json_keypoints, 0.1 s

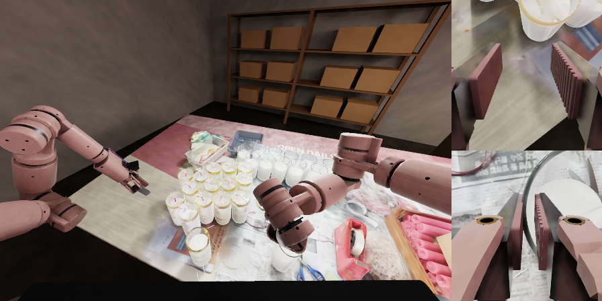R 292 -181 149, 36 -21 -91, -50 -87 0, 7. L 432 302 249, 18 -30 -94, -86 -50 -1, 35. Base. Camera 53 2 703, 80 0 -60, 0 -100 0
{"right": {"points": [248.8, -156.2, 257.7, 299.1, -169.1, 148.6, 285.5, -192.8, 148.6]}, "left": {"points": [410.5, 337.6, 361.3, 408.5, 288.4, 248.5, 455.8, 315.9, 248.9]}, "base": [0.0, 0.0, 0.000]}

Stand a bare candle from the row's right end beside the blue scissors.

{"right": {"points": [248.9, -156.3, 256.8, 297.4, -172.4, 147.8, 287.4, -189.7, 147.7]}, "left": {"points": [410.7, 337.4, 361.3, 408.0, 287.8, 248.6, 456.4, 316.1, 248.9]}, "base": [-0.1, 0.0, 0.000]}
